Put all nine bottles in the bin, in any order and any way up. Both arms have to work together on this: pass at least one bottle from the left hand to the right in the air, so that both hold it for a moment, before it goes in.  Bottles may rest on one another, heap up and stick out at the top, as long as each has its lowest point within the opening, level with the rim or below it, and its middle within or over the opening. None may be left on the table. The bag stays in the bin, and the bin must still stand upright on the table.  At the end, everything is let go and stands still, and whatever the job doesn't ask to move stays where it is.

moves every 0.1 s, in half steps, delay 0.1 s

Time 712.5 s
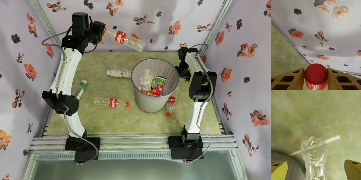C559 R570712396499600493593499464074 L457633423535540585537411527028

R473506462474488513500 L503530509493500501500
R473506462474488513500 L503528509493500501500
R476500463477492513500 L503526509493500501500
R478496465481494512500 L501520507
R483492467484496512500 L501518504
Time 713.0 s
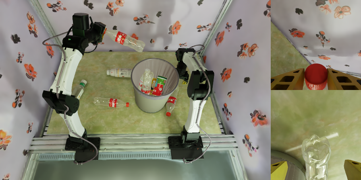C559 R568715396498599488595498468074 L457635424535541584537412528028

R483490467484496512500 L501512501
R483490467484496512500 L500504500
R484490468484496512500
R485492470484496509500
R491492476487498507500
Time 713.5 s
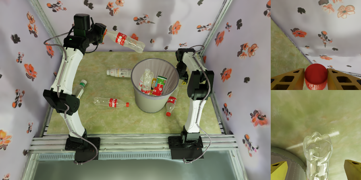C559 R567714394496599486595500469074 L457637425535543583538412530028

R495496480490498504500 L500496497
R498500486491500503500 L500496497
R500502492 L500496497
L500496497
L500496497
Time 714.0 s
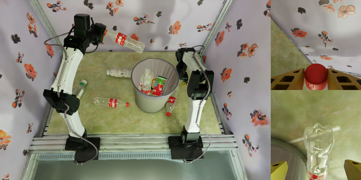C559 R566713392493598480595501470074 L457637425535543583538412530028

L500496497
R503500503 L500496497
R501500504 L500494497
L499494499
L499494499
L500496500
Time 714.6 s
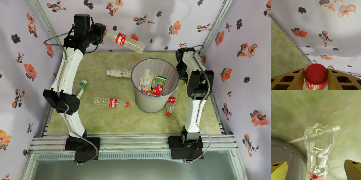C559 R566713392493598480595501470074 L457637424535543583538412530028

hold
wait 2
R501508499 L519478488508506503500
R503516497501504499500 L537458476515512508500
R503518497 L540452473517512509500
R503528497 L545434466525514512500
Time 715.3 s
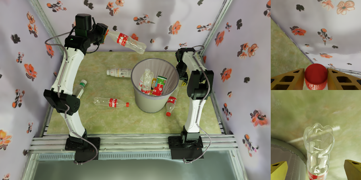C559 R566714391493598479595501470074 L461636423537543582540412527028

R501534501504504499500 L542426460528514515500
R501538504506504500500 L544422453532516516500
R500540506507506499500 L548410446535518517500
R500540508507504499500 L548404441538518517500
R500538508507504499500 L543400440541516517500
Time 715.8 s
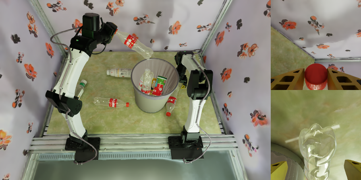C559 R566720389493597477595500470074 L473630418544538581550414513028

R501536510507504499500 L541404436541516517500
R500538508507504499500 L540404435541516517500
R501538507507504499500 L539406439542516515500
R500536506506504500500 L539406436542516515500
R501534507504504499500 L540408435542516515500
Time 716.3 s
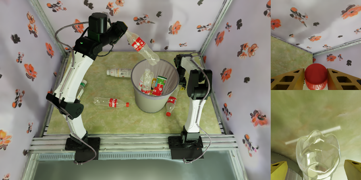C559 R566725389493597479595500469074 L486621408552531580560420492028

R501532507504504499500 L536410436542516513500
R501532504 L536414433542516513500
R500530503 L537420432542516515500
R500526503 L534424437539514512500
R501526504 L539434436539516515500
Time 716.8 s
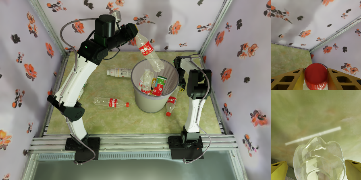C559 R566728389493598479595500469074 L499615397560525576566431470028

R500528503 L540448440536516518500
R501526501 L525456454531510512500
R501524501 L528474460526510516500
R500522503 L531496465522510520500
R500520503 L535506467519510520500
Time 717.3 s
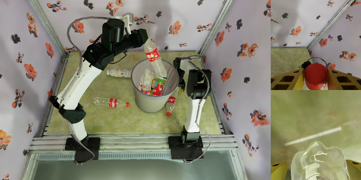C559 R566731389493598479595500469074 L509612388566523571569444454028

R501518501504504499495 L539528471515510524500
R500516500503504500495 L542552480509510527500
R500514500503504500490 L543572487505508531500
R500512503504502499490 L544588491502508534500
R500512503504502499490 L544598494499508537500
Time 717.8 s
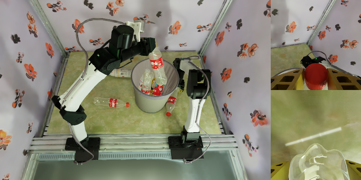C559 R566732389493598480595501469064 L517617381570527567571457444028

R500508503503502500490 L535594500499506534500
R500502503503502500490 L531600501498506535500
R500502503503502500490 L530604499496506537500
R501502504503502500490 L524584499496504528500
R501502504503502500495 L524588499496504528500
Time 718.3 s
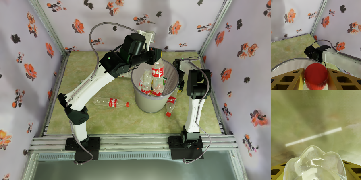C559 R566733389493598480595500468056 L524630378568539563574469440028

R500502503501500499495 L518588499496504528500
R500502503501500499495 L514578500496504525500
R501502501501500499505 L513576502498502524500
L511570503497502523500
L510568502497502520500
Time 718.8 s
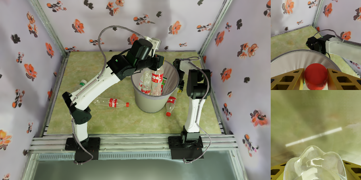C559 R566733389493598480595500468056 L527640377565547560575476438028

L508562503497502520500
L504552502498500516500
L504548502497500514500
L504548502497500514500
L504548502497502514500
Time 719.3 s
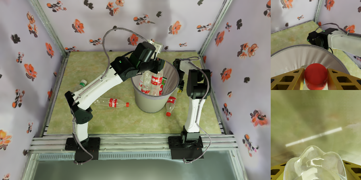C559 R566733389493598480595500468056 L528645377563551559575480437028

L506552503498502516500
L504554502498502516500
L503550503497500514514
L503542503497500511514
L501534504498500510510
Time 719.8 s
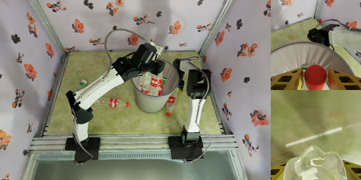C559 R566733389493598480595500468056 L529648377562553558575482436037

L500534503498500510500
L500532503498500510500
L500532503498500510500
L500530503497500508500
L500526503498500507500
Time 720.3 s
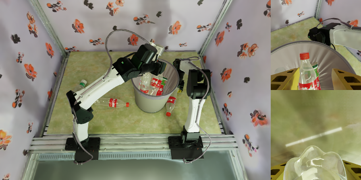C559 R566733389493598480595500468056 L529649377561554558575483436042

L500516500
L500506500
hold
L500496500
L500496500
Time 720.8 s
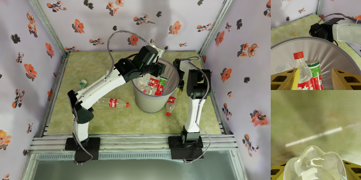C559 R566733389493598480595500468056 L529652377559557557576485436042

L500496500
hold
L500496500
L500496500
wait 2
R503488503503500500500 L486478491
R505476506506500500500 L471460484
R515458510510498499500 L443454480501502507500
R521442516514498498500 L419444478504502513500
R525430518518496496500 L399444480508506517500
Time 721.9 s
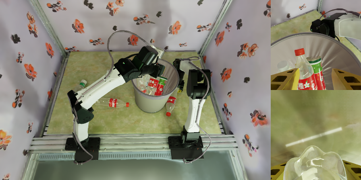C559 R566732389493598480595501467056 L527654376557561556576488436042

R531420518520496495500 L382444483511506520500
R532416519521494494500 L374454487509508521500
R528430515516492493500 L403472485507508519500
R531428515517492492500 L411498482502510523500
R534420515519490491500 L413514481498512527500
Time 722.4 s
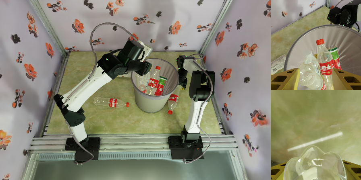C559 R569726391493599488594502466056 L509647375550564558575501434042

R539406518523490489500 L400520482498514530500
R535410517521492491500 L416504481499512523500
R536402515524492488500 L417502474499514520513
R539398512524492485500 L417504471498516521513
R545388513527490485500 L405516472496516525507
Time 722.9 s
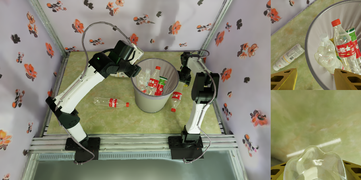C559 R574718394496600498595503468056 L494652376539572557571515431051

R539400510523492487500 L423510477495512518500
R539394510524492485500 L429516471495514518510
R538388505526492484500 L432524468492518521510
R541376505530490482500 L420534468489518524506
R534394501524492485500 L440518471492514515500
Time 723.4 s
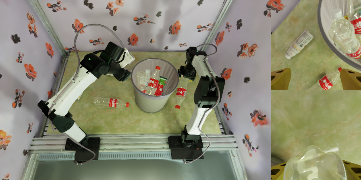C559 R579705396502599512595502470056 L480658375529580553564525427064

R531388501526492484500 L446524469490516515510
R528388501527494482500 L446534466488520517510
R530374502532494481500 L434548466484520521505
R527390499526494484500 L449532469485516514500
R524382499529494484500 L458532468484518512510
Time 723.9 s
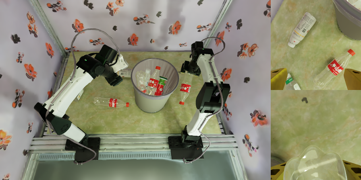C559 R582691398507596526596501471056 L468667374519587546554530421074

R521382496530496482500 L460538466484520512510
R520372495533496483500 L450556462478520518505
R519388493529496484500 L461536465483516511500
R514380495532496484500 L468534464483518508509
R512378492533496485500 L471540464480520508509
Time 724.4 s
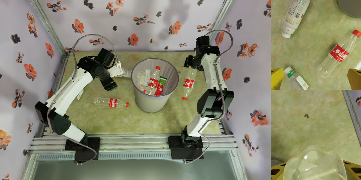C559 R584678399511591540596501472056 L461677372512592537543529414085

R510366493537496484500 L466558461476520512505
R509382492533496485500 L474538467481516507500
R506376489536496485500 L483542467479518506500
R503374489536496485500 L485548467479520506500
R500360489540494484500 L484564466473524509500
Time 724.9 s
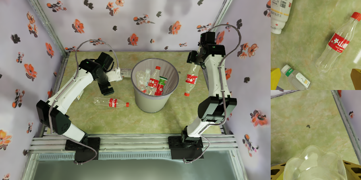C559 R585665398513585551596502473056 L456686369506596528532525408091

R499378490536494485500 L489550471476518506500
R495376483537494487500 L499550476477520505500
R492372483540494487500 L506554475477522502500
R489358483544494486500 L508566471474526505500
R492372486540494487500 L509550475479520501500
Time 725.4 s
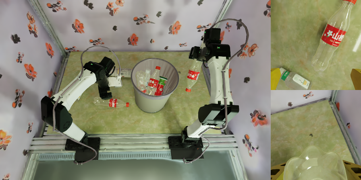C559 R583652397514577563597503475056 L454696367501599517518517403091

R491368481543494487500 L518548478480522499500
R488364478544494489500 L526548475480526499500
R482352475548494487500 L532560470479530501500
R489368480544496489500 L525548471480522499500
R488370476544496489500 L525544471482522498500
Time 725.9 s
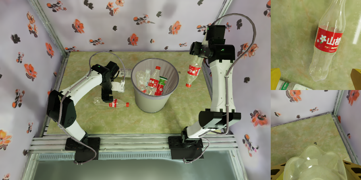C559 R579639394513567573598504479056 L457706366498600509503510400091

R489378474540496490500 L528538474483522497500
R488378476541494491500 L531542471482524498500
R489382474541496491500 L526540470482522498500
R492392474537496493500 L519532471483518497500
R491396476536496491500 L512518475486510497500
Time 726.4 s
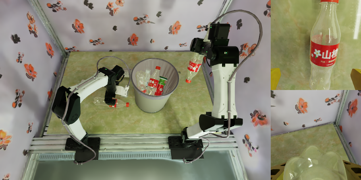C559 R576629392511558581598506482056 L461713365497600506489505401091

R495402477534498492500 L508512476486506497500
R495408477531498492500 L505508473486504497500
R496408476531498492500 L504506475486502497500
R498406474534498492500 L504506475486500497500
R498408474531498492500 L504506475486500497500
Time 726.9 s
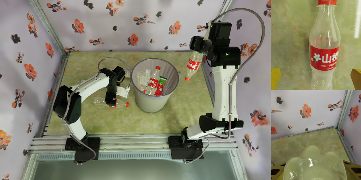C559 R574625391509554584599507485056 L462715365497600505485505401091

R498410474531498492500 L502504476487500498500
R499418479529498492500 L499504479489500500500
R502426479527500494500 L495502483492500500500
R503426480526500492500 L493502487494500503500
R503426480526500492500 L493502490
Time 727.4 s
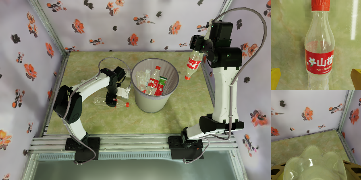C559 R574622390509552585599507486056 L464715363499600501485501401091

R503426480526500492500 L493500496
R505434482524500494500 L496500498
R503454486517502495500
R502478496509500497500
R500498506
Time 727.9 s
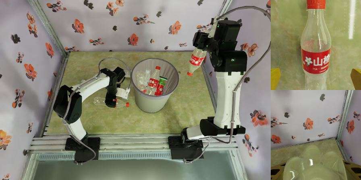C559 R574613387510541591599506486056 L463716362498600499485499401091

R501510510
R501512507
R501512507
R500512508
R500512508
R498512507
R498508504
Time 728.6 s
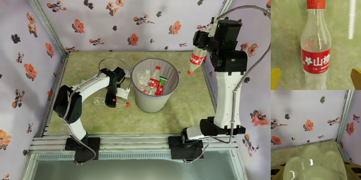C559 R574613387510540591599505487056 L463716362498600499485499401091

R497506500
R497506500
R480480497510494502500 L497506503
R462456492521488502500 L497512503
R465454492521488502500 L497512503
R451444483524482505500 L500522506
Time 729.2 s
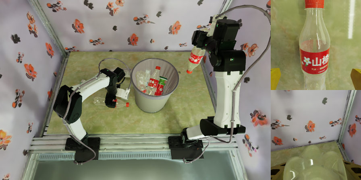C559 R571612388508538592599506489056 L462716361498600498485498401091

R441436476528480506500 L503534511
R444442476525480506500 L504534513
R437454474520478509500 L505540514
R434468477515476510500 L508542517506498495500
R420496482505474511500 L508544517507498496500
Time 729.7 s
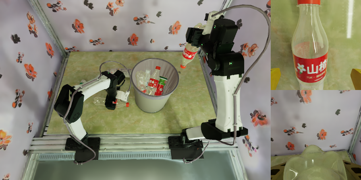C559 R561605386496528596600508502056 L462722360497600497485496401091

R416516483498472513500 L507544519507500496500
R440512486497480511500 L508530520507500496500
R449524487493486510500 L508524520507500496500
R451536486490488510500 L508520520507500496500
R445552489483486508500 L505522517506498497500
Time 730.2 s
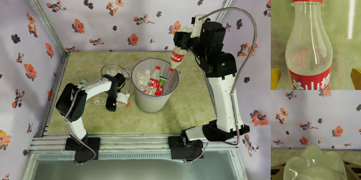C559 R548609386481531593598511516056 L462728360497600497485497401091

R452562490480490505500 L504524513
R461564490479494504500 L504522513
R462580492474496502500 L504520513506500497500
R468586492472498502500 L505518514506500497500
R475592494469502499500 L505518514504500496500
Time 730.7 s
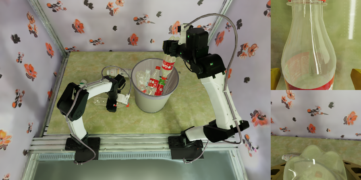C559 R538622385473543586596514523056 L462731360497600497485497401091

R482584492472504499500 L504516513
R487594493470508495500 L504516513506500497495
R492604491468510492500 L504516513504500499495
R497584491471512492500 L504514513504498499490
R503584492472514491500 L504512513503498497490
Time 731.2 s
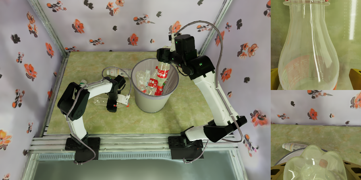C559 R533637385473555579596516521056 L462733360497600498485497401086

R507586490472516491500 L504508513504498496490
R510594488471516489500 L503506511506498497490
R512592489472516488500 L503506511504500499490
R512574489476514489500 L503504511504498499490
R514562489481514488500 L503504511503498497490
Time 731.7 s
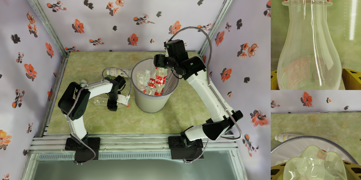C559 R532650386479566572598515514056 L462734361498600498485498401067

R514552489482514490500 L503502509503500497490
R516552488483512488500 L501502504501500499490
R515550486483512488500 L499502501500500500490
R515542486485510490500 L499502501500500500490
R513538488486510491500 L499502501500500500490
